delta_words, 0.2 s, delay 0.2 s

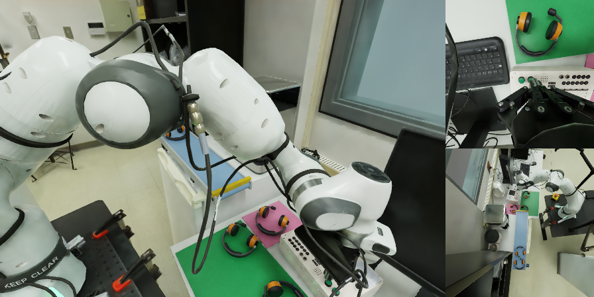R 281 589 340, 1 100 -1, -39 1 92, 0. Camera 697, -1 50 87, 100 1 0

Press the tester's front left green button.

R right 3 down 7 near 4 ccw 1 tipleft 1
